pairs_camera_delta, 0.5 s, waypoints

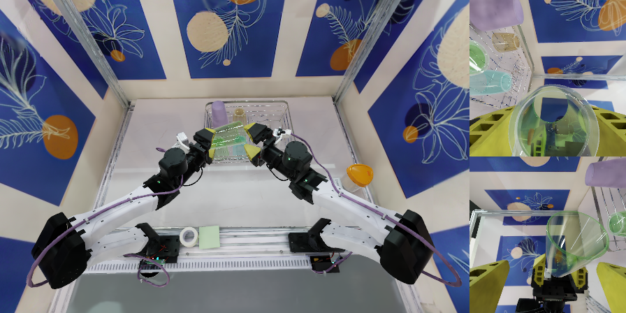R 40 -62 691, -72 -57 39, 4 53 85, 93. L -75 -59 721, 53 -67 52, 6 -58 -82, 68. Camera 854, -1 -51 -86

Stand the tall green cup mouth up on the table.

R: position x=-3 y=-1 z=-6 rotation rx=+1.0 ry=-1.6 rz=+0.3 | L: position x=-7 y=-15 z=-30 rotation rx=+4.7 ry=+2.5 rz=-3.6 grip=-42
